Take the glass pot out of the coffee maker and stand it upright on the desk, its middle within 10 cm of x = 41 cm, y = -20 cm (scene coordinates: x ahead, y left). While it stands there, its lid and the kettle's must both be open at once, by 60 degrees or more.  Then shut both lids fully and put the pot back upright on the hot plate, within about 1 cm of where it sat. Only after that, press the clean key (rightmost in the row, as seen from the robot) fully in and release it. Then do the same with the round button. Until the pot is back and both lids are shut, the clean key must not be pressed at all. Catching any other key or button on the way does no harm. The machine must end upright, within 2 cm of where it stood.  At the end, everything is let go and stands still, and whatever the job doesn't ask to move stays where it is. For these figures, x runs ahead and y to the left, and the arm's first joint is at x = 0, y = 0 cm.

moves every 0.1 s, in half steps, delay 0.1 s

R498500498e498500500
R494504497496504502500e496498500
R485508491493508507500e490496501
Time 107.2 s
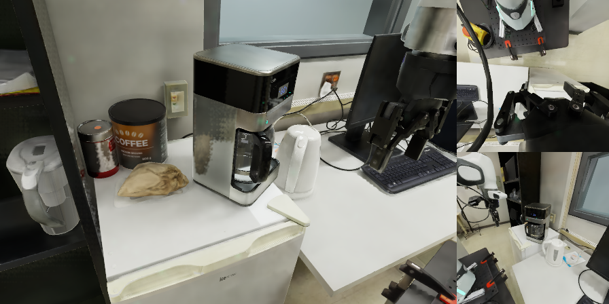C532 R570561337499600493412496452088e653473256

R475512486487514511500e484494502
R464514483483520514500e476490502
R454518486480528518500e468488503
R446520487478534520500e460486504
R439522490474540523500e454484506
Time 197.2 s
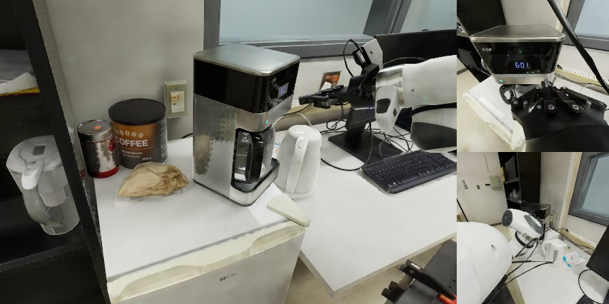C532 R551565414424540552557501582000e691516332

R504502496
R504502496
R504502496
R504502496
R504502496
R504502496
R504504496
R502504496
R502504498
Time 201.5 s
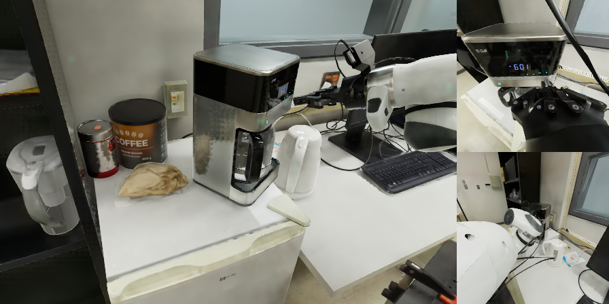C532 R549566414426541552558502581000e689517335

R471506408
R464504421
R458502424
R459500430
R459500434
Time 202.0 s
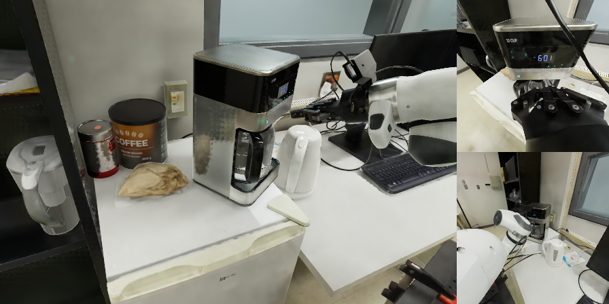C532 R543569401426542552558502582000e692521333

R469496451
R474494458
R481494466
R483494468e506530501
R485494467e506530501
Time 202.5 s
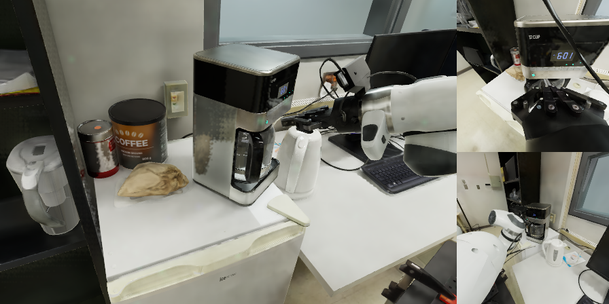C532 R537571393425542552558502582000e692526335

R485494471
R487492473
R490494477
R490494477
R490496477
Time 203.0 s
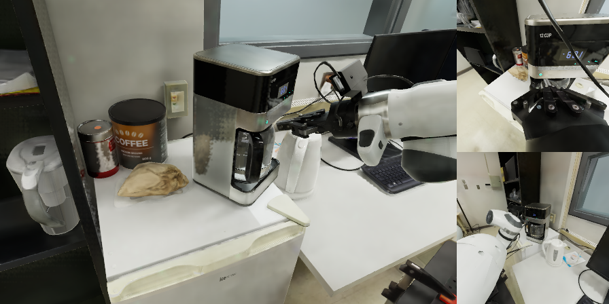C532 R534571389425542552558502582000e692529336

R494494482
R497494486
R501494492
R501494492
R501494492
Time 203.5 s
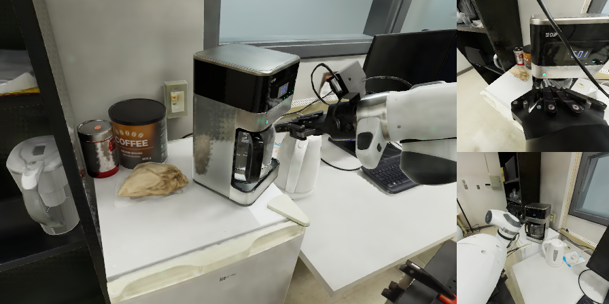C532 R533571387425542552558502582000e692530337

R501494492
R501494494
R504494496
R504494500
R506496501
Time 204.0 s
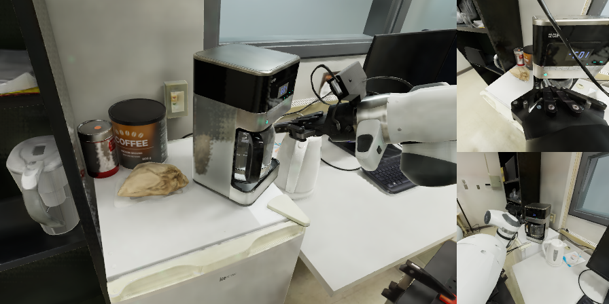C532 R533571386425541552558501582000e692531337

R506498501
R506500501
R504500500
hold
hold
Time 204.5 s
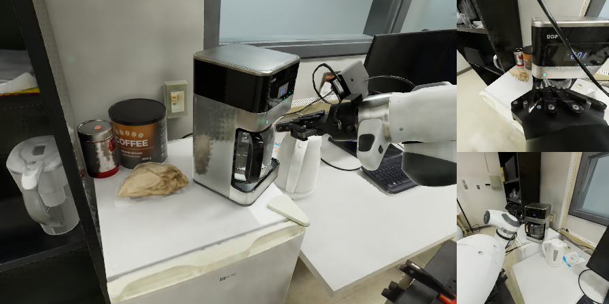C532 R534570387425540553558501581000e692531337

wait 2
R491502507
R485502512
R483502514500498500500
R477502516
R474502519
R472502521
R470502521
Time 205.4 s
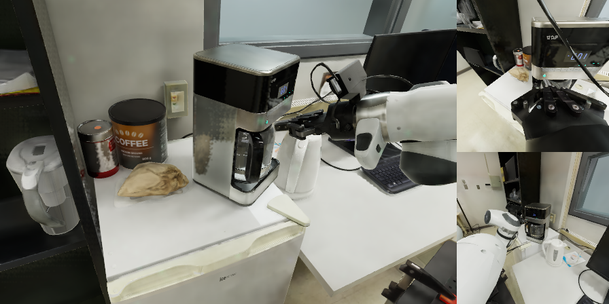C532 R532570388426540553558500581000e691531337

R470504521
R472504519
R477504514
R483504512
R487504509
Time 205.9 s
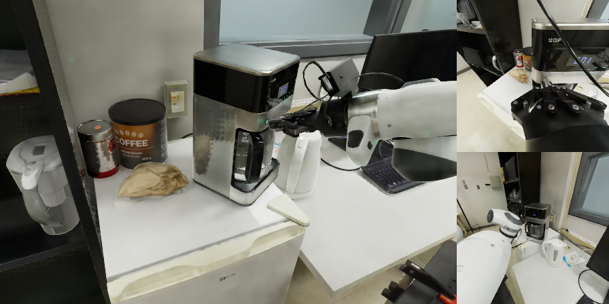C532 R530570389425540553558500581000e689531340

R489504509
R489504509
R489506507
R490506505
R492506505
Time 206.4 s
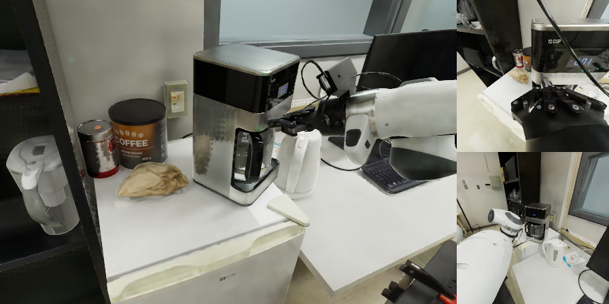C532 R529570390425540553558500581000e689531341

R492506505
R513506491
R532506479
R555504463498498498515
R575502446498498500515
R588498437500498498540
R588496435500496498539
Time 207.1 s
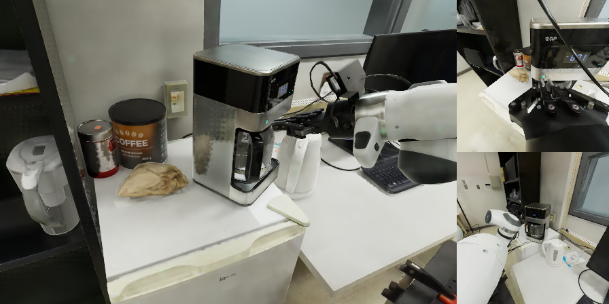C532 R534570387425540553559502581014e692531336

R580494438502496496536
R557498450503496494530
R546500455503496494540
R536502458501494494540
R532502461501494494540
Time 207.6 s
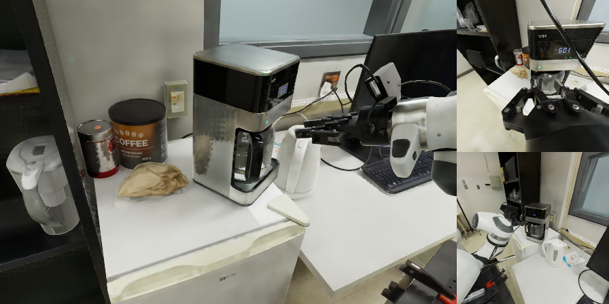C532 R545568381425539554560503580052e701530321

R533504465501494492532
R531504467501494492523
R531506467501494492515e511468447
R529506467501494492506e509470449
R529506467499494494500
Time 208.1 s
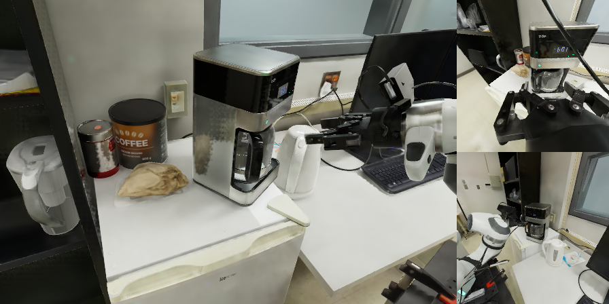C532 R549567378425538554559502581088e703528315

R525506469499494494500
R522506474499496494500
R516508476499496494500
R512508479499494494500
R510508479499494494500
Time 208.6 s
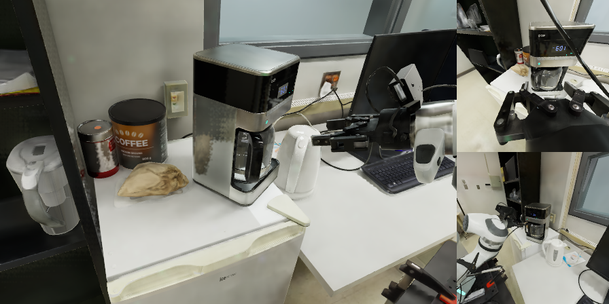C532 R551567376425538554559502580088e704527311

R508508481499494494500
R511508485499496494500
R509506489
R505504493
hold
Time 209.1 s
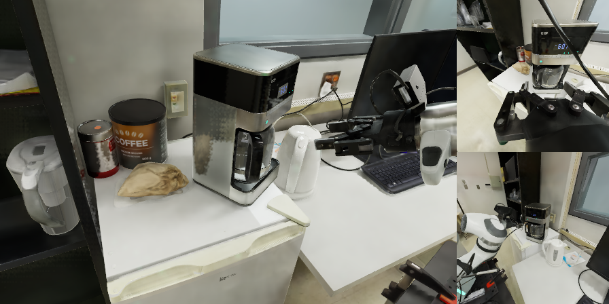C532 R552568374425540552557501582088e704525309

hold
hold
R498496502
R498496502
R498496502
R498496502
R498496502
R498496502
R498496502
R498496502
R498496502
R498496502
R498496502
R498496502
R498496502
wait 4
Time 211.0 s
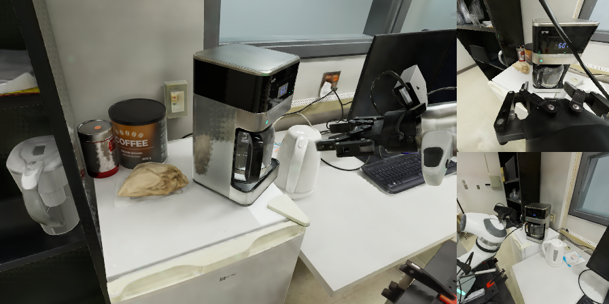C532 R552568374425541552557501582088e704524308

hold
hold
hold
hold
hold
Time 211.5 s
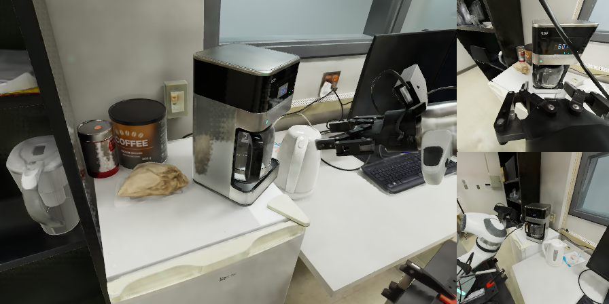C532 R552568374425540552557501582088e704524308

done
